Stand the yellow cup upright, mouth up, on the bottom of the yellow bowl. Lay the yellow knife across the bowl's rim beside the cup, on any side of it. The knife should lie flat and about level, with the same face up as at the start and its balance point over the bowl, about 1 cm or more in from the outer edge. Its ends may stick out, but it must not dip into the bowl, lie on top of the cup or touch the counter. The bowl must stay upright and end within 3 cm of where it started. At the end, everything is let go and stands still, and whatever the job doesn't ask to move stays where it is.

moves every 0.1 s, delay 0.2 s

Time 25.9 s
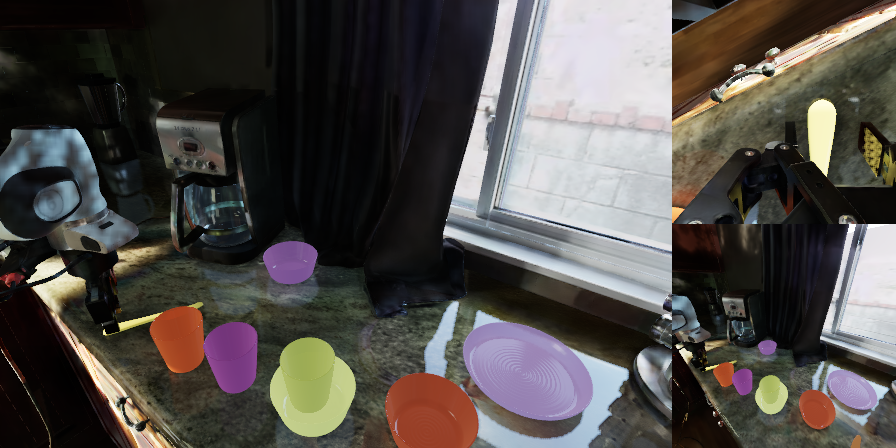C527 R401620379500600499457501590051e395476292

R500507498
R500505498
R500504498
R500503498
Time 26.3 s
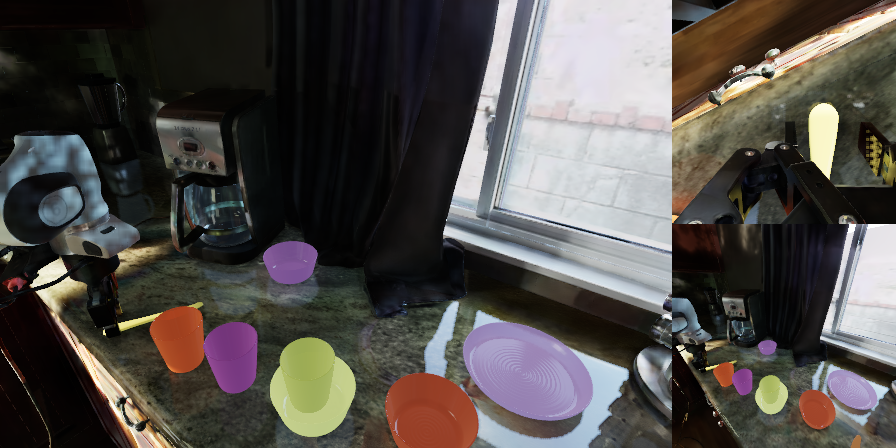C527 R401622379500600498457501590051e397476294

R501503498
R501503498
R501502498
hold
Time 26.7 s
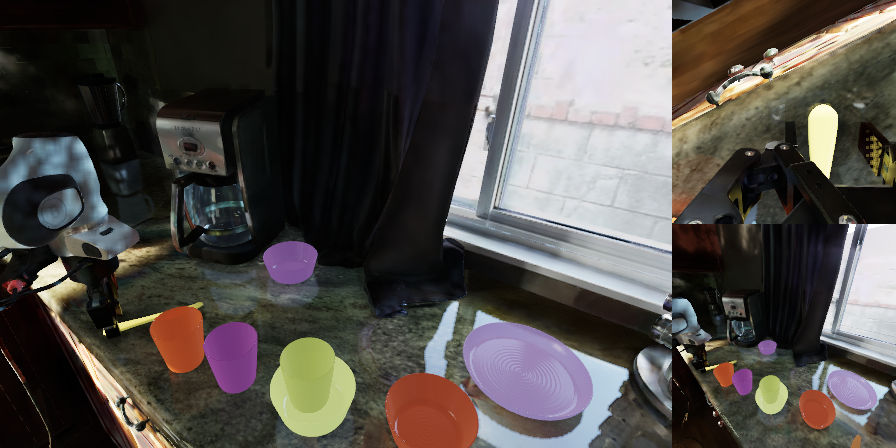C527 R401622379500600500457500590051e397476294

hold
hold
hold
R500499500500500500460
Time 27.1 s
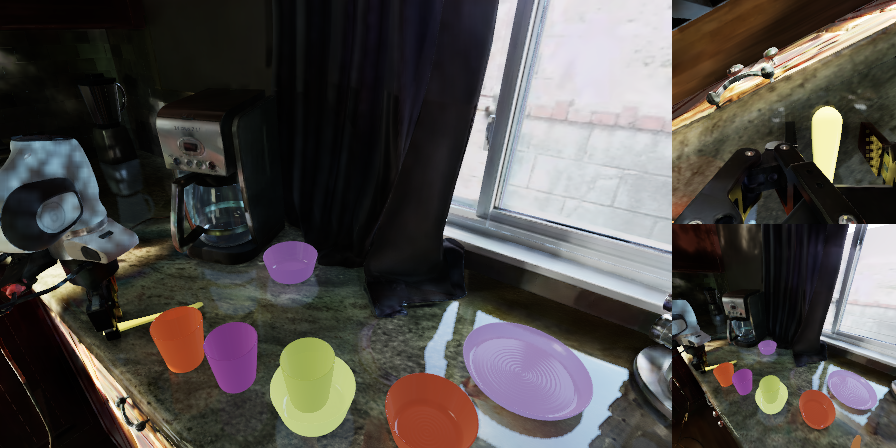C527 R401623378500600500457500590051e397476294

R500499500500500500460
R500499500500500500460
R500499500500500500463
R500499500500500500472
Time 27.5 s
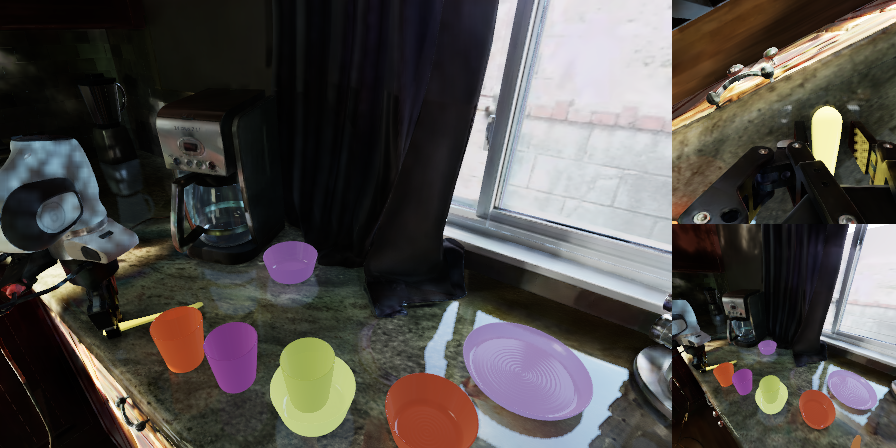C527 R401623378500600500457500590033e397476294

R500499500500500500479
R500499500500500500479
R500499500500500500479
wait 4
R500486500
R500474500
R502453497499499500490
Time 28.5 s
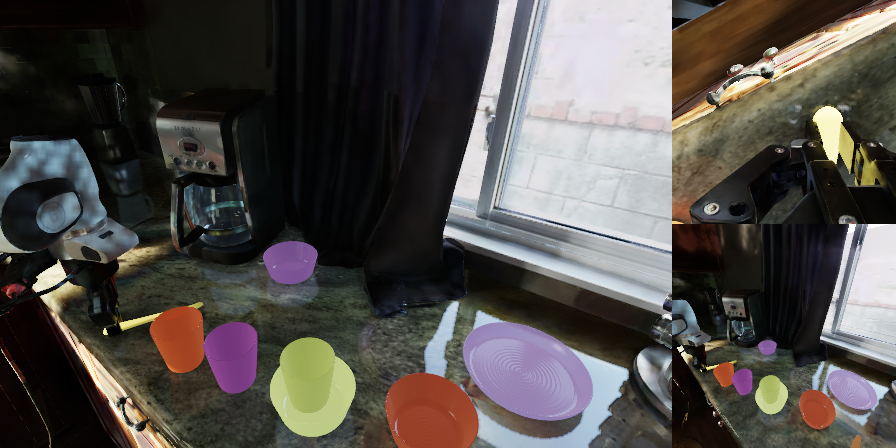C527 R401623378500600500457500590021e396476293

R503436495
R512427488499495501490
R520424481500494501490
R528442474500494502490
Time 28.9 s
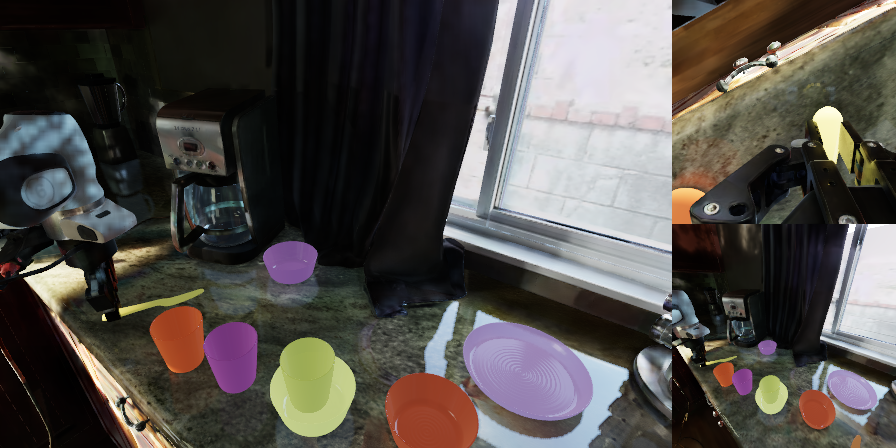C527 R404609378502600500457501590021e390475283

R531461471500494503490
R530479469500494504490
R520492475500495504490
R522498475500495504490
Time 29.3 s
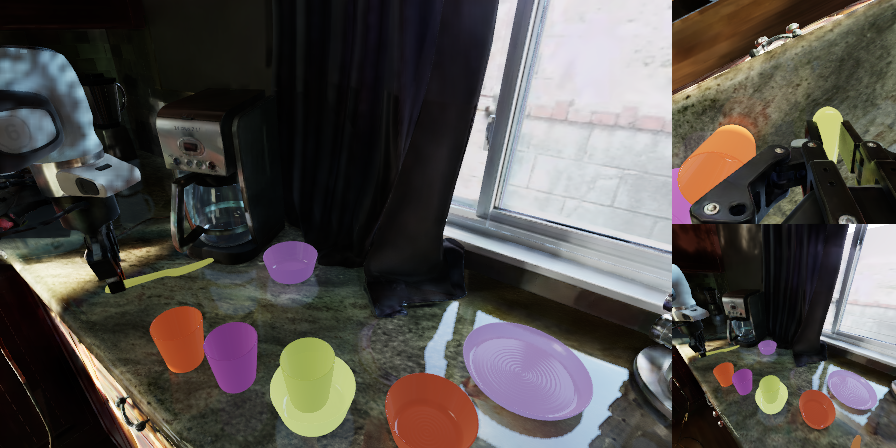C527 R415593372503600500453501588021e382475269

R525500474500495503490
R532500470499495503490
R527500475499496503490
R529499474499495502490
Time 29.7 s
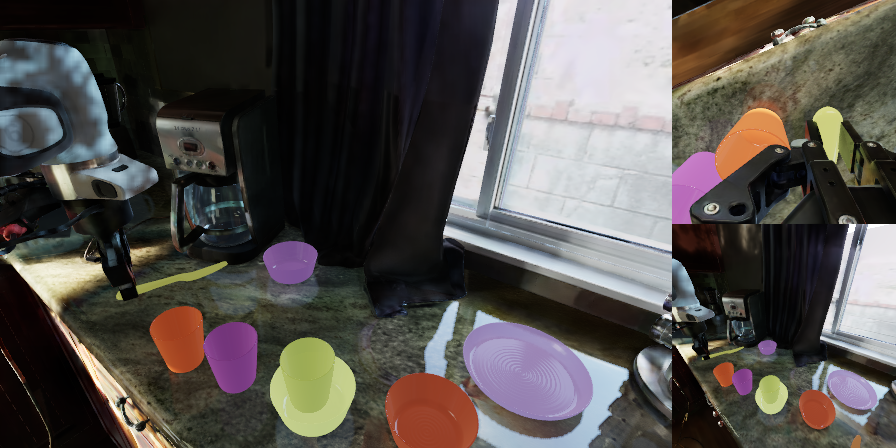C527 R423593366502600501451501587021e381476265

R531499472499494502490
R536499469499494501490
R529499473499495501490
R530500473499495501490
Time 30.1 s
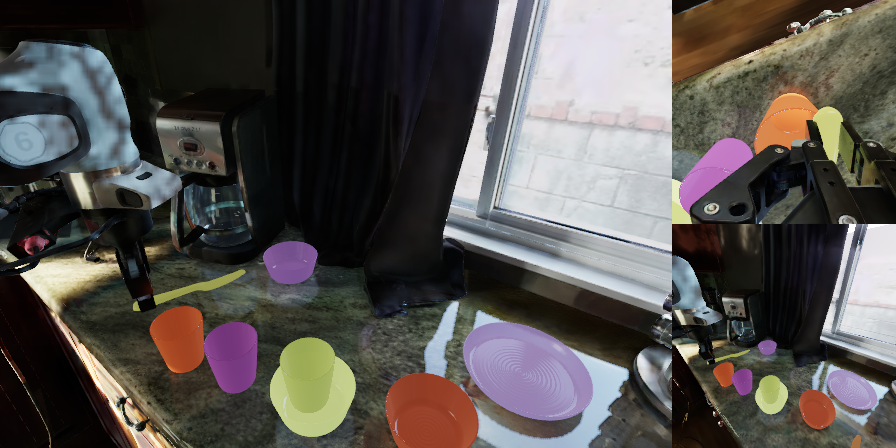C527 R432593360501600501448500586021e381476263

R531500472499494501490
R536500470499494501490
R530500474499495501490
R530500474499495501490
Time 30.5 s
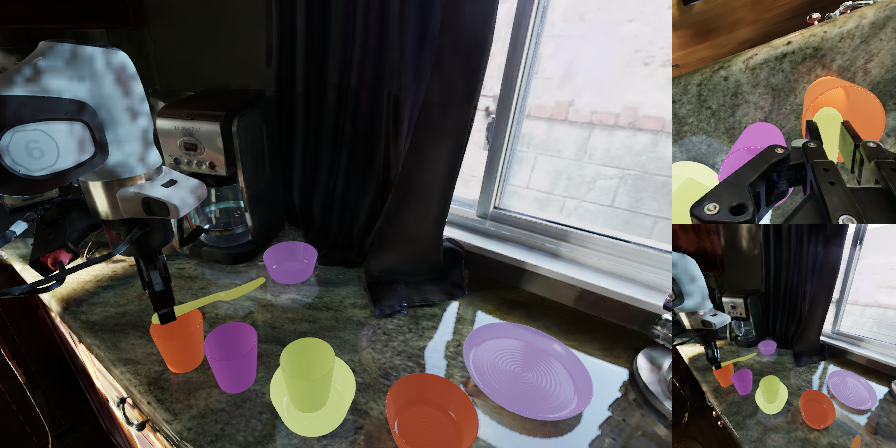C527 R443593353501600501446500584021e381476262

R532501474499494501490
R536501471499494501490
R530501476499495501490
R532501477499495502490
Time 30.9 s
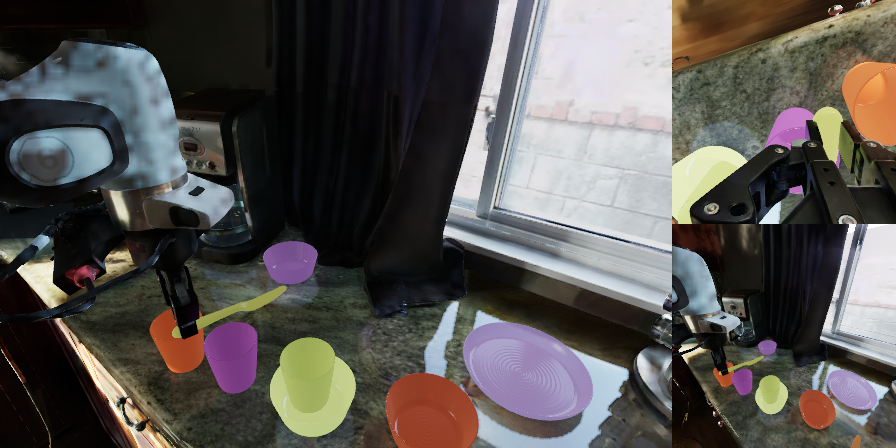C527 R454593345501600501443500582021e382476262

R534502477499494501490
R540502475499494501490
R535502480499495502490
R538503481499495502490
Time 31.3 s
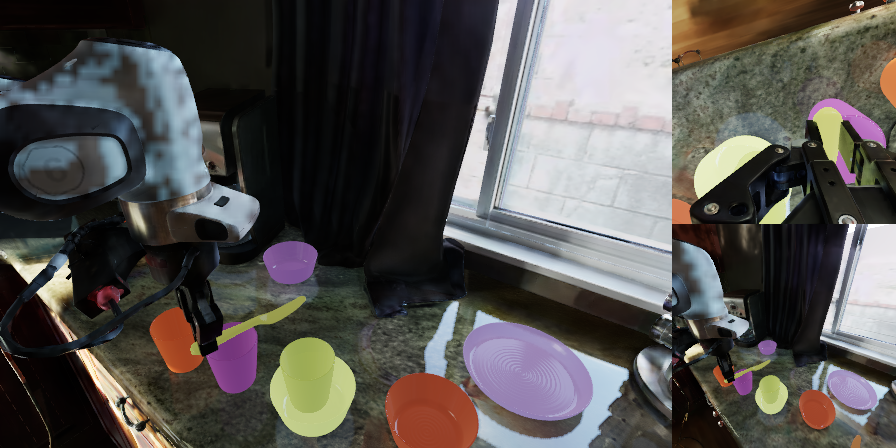C527 R461592338501600501441500581021e382476262

R540504480498494502490
R545504477498494501490
R539505481498495501490
R540506480499495501490
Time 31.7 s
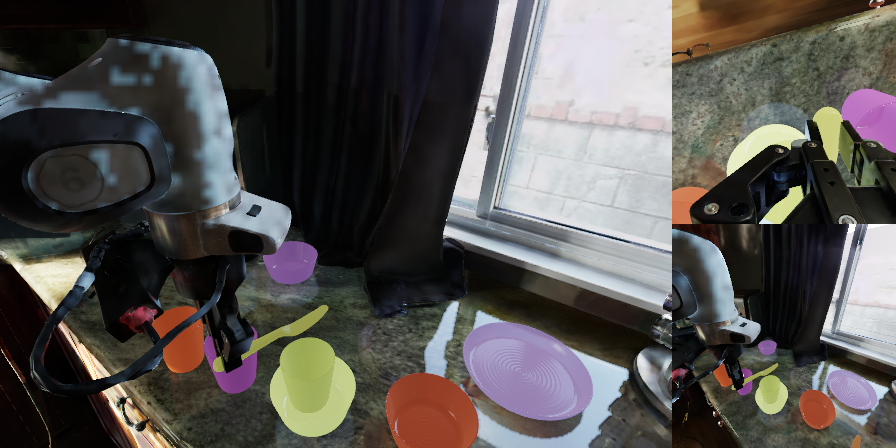C527 R472592331501600501438500579021e386476264

R542508479499496501490
R547509476499496501490
R538509482498496501490
R535517485498497501490
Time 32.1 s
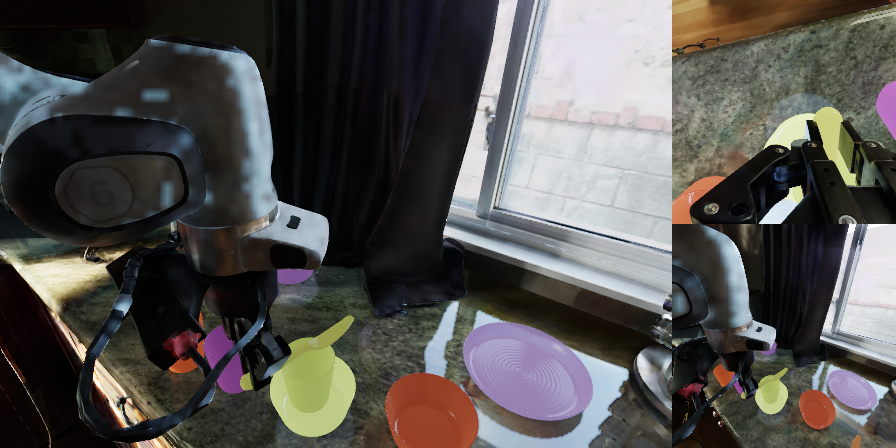C527 R481592325501600501437499577021e389475266

R532525488498497501490
R526523491498497501490
R518526496498498501490
R511527501
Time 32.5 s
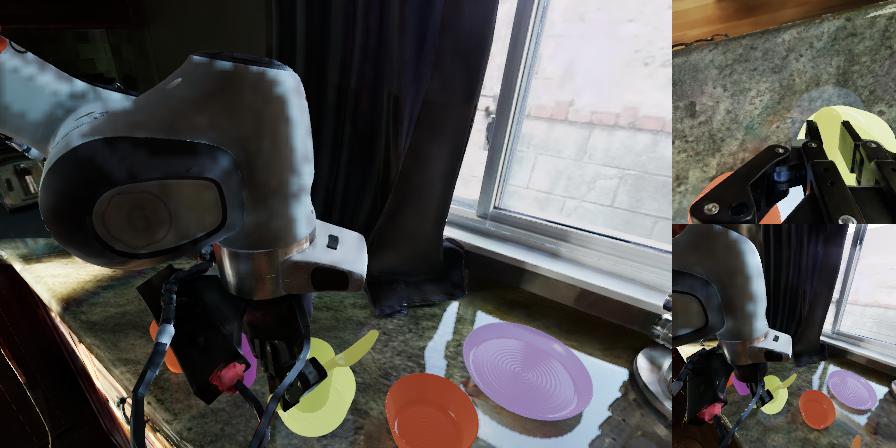C527 R489595321501600501436499577021e395474269

R508522502
R505522503
R503522504
R501522505
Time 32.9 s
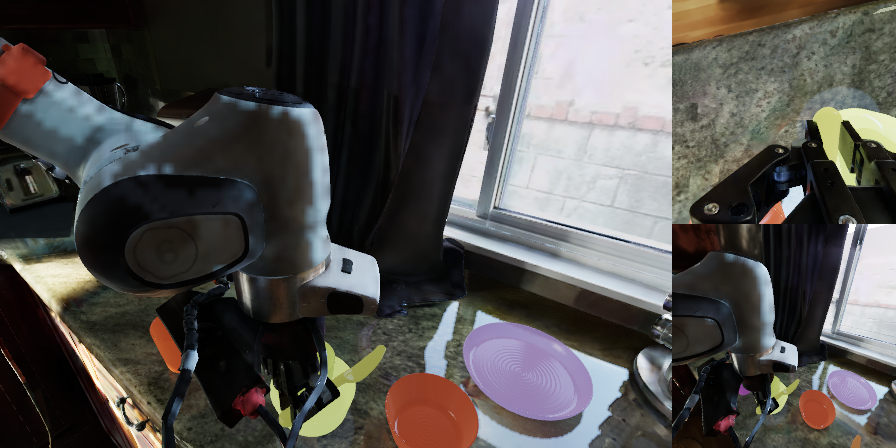C527 R491601321500600500436500577021e400474273

R500520506
R499519506
R499517506
R499517505
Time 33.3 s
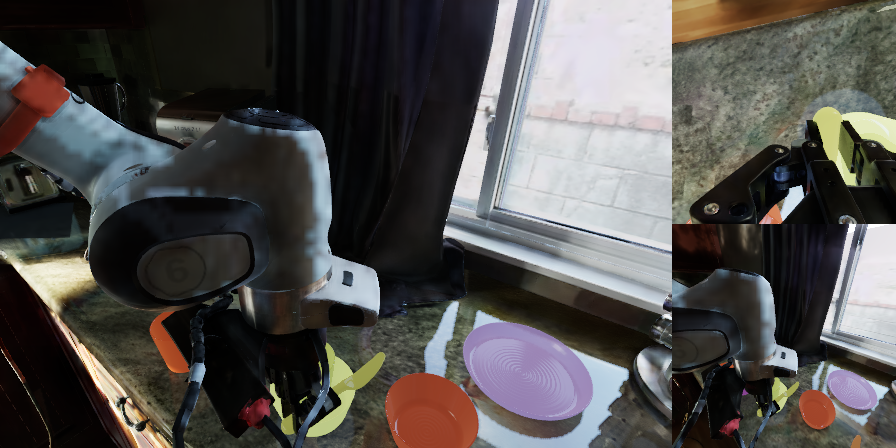C527 R491605321500600499435501576021e403474275

R499517505
R499516505
R499513505
R499511505
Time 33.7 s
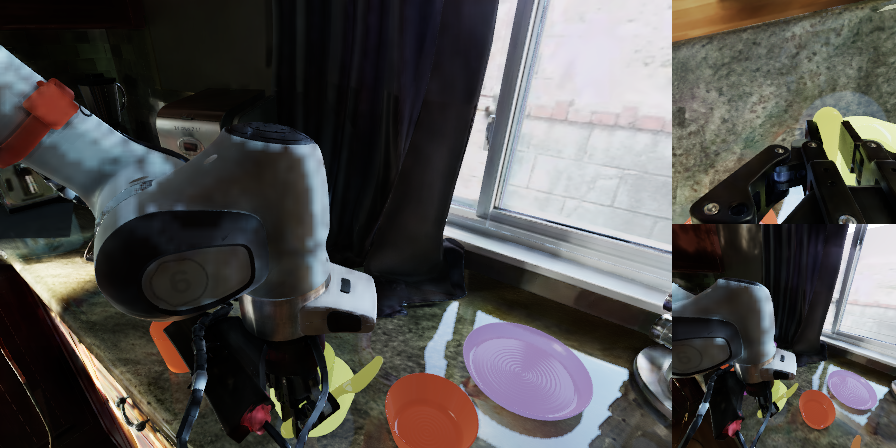C527 R491607322501600499435501576021e404475276

R500509504
R500508504
R500508504
R500508504
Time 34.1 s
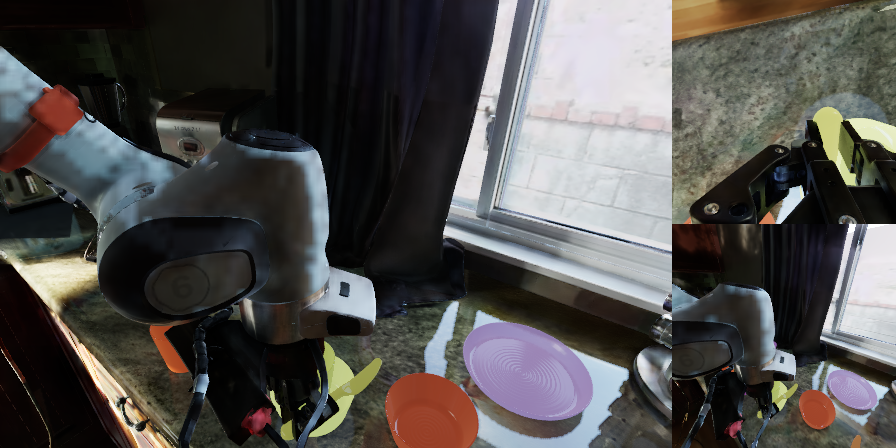C527 R490608322501600499435501576021e405475277

R500507503
R500505502
R500503501
hold
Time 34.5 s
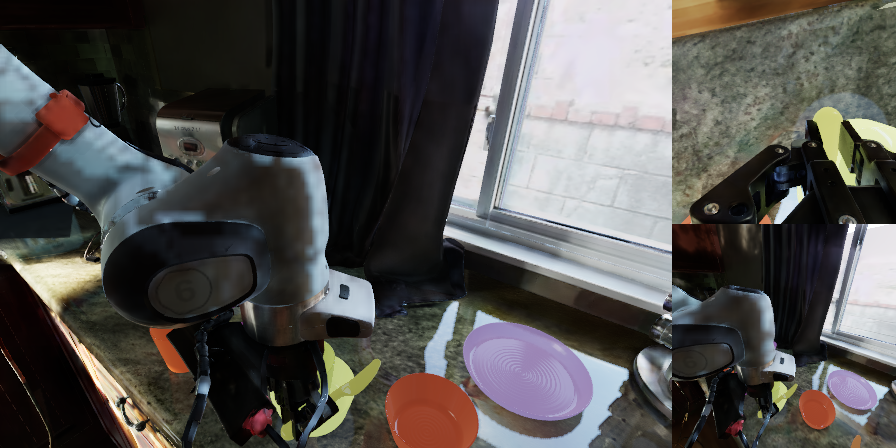C527 R490610323500600499435501576021e406475277

hold
hold
hold
hold
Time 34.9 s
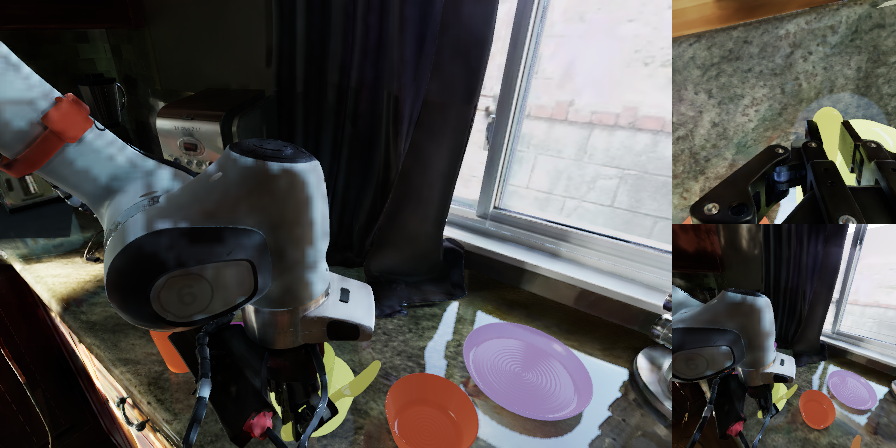C527 R490611323500600500435500576021e407475278

R501499500500499500519
R501499500500499500519
R500499500500499500519
R500499500500499500511
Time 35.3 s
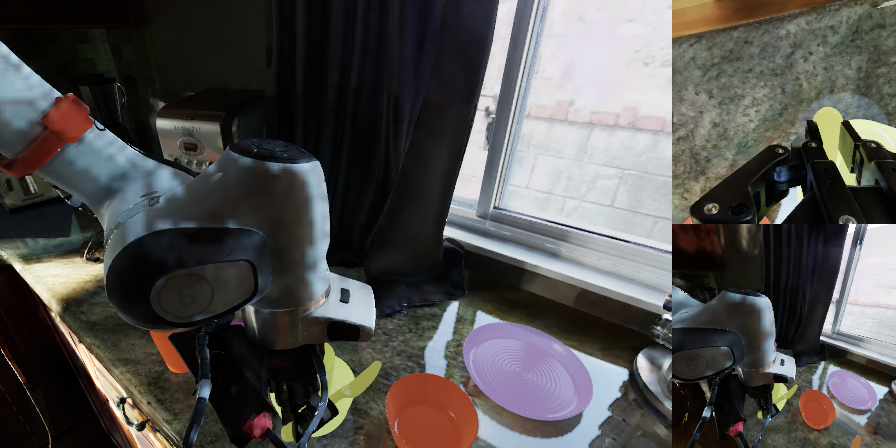C527 R490611323500600500435500576025e407475278

hold
hold
hold
hold
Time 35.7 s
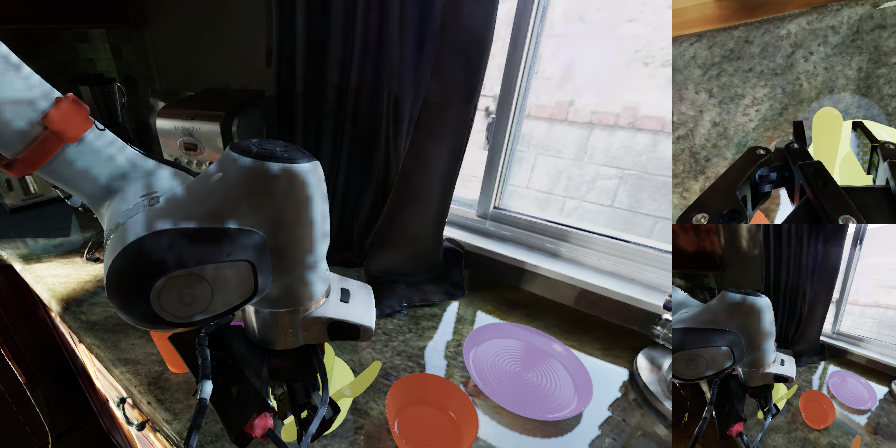C527 R490611323500600500435500576040e406475278

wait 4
R500491500
R500483500
R499469499
R497458498
R496446498
R496439497
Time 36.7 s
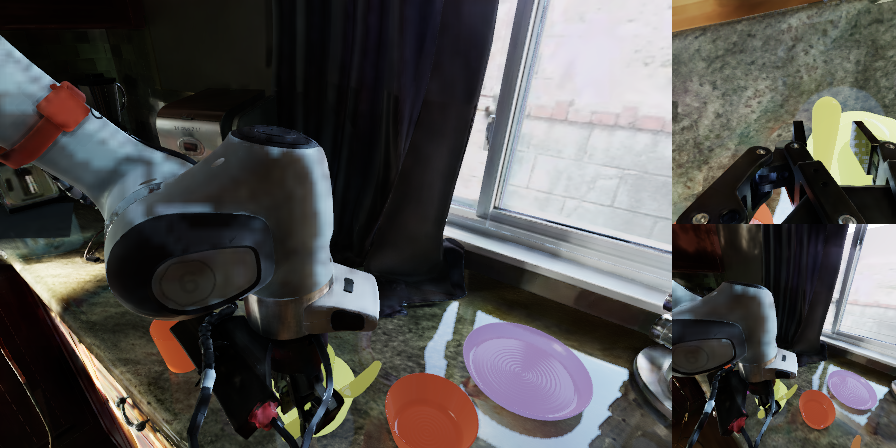C527 R491605324500600500434500576040e404475275

R495440496499500500540
R495444496499500500540
R495463496498500500540
R496480496497500500536
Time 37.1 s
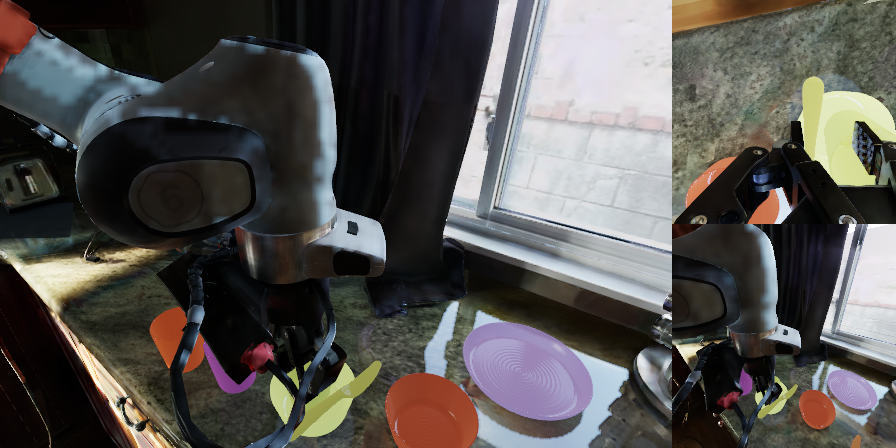C527 R491588324500600502435498576053e396474270

R496494496497500500526
R497500496496500500517
R498501495496500500507
R498501495496500500500
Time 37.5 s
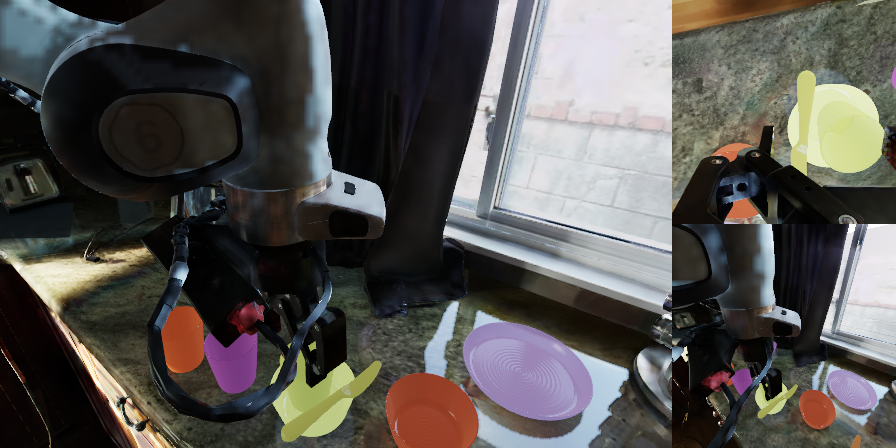C527 R491582324500600503434498575089e393475267

R499501495497501500500
R501501495
R502500496
R502500497
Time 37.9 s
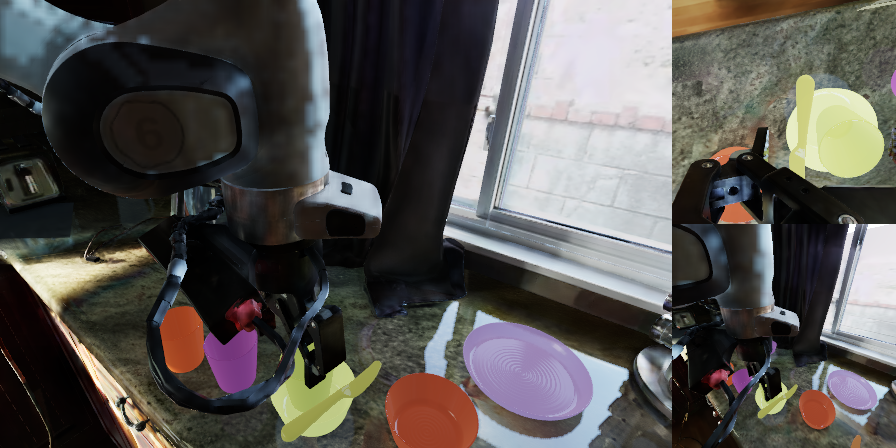C527 R490583324499600501434498575088e393475267

R502500498
hold
hold
hold
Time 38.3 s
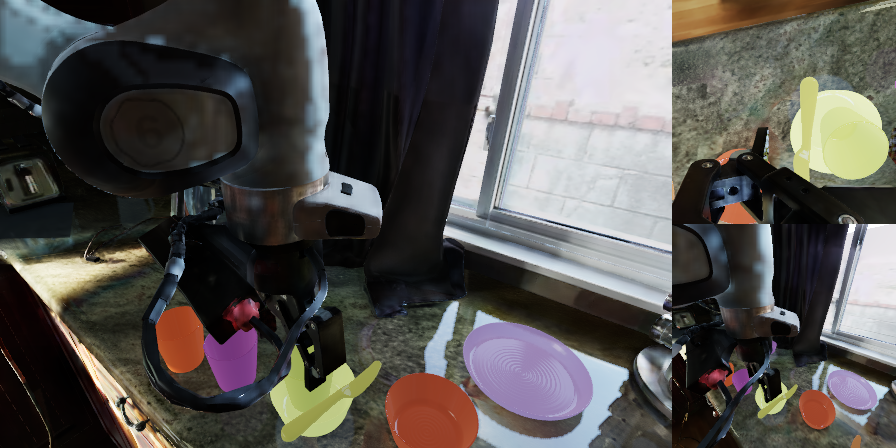C527 R490583323500600500435500576088e393475267

hold
hold
hold
hold
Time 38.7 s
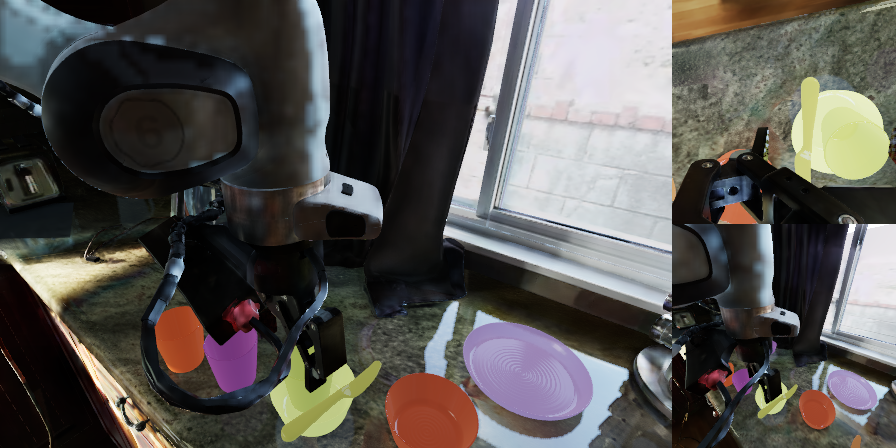C527 R490583323500600500435500576088e393475267

hold
hold
hold
hold
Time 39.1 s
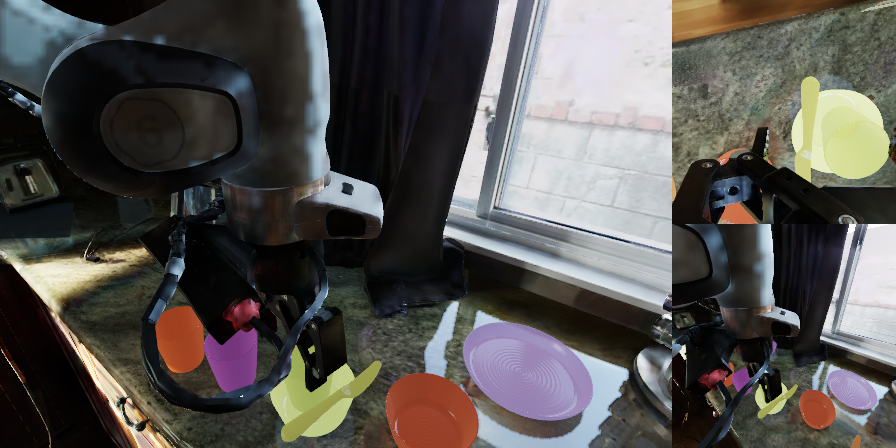C527 R490583323500600500435500576088e393475267

hold
hold
hold
hold
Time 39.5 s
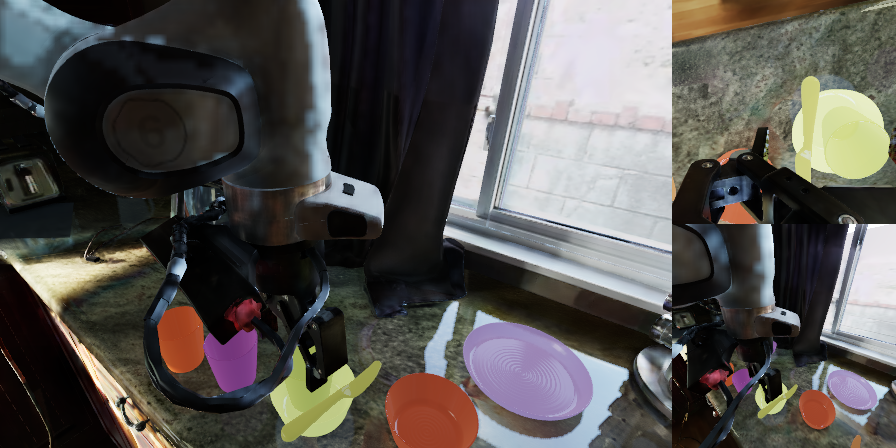C527 R491583323500600500435500576088e393475267

done
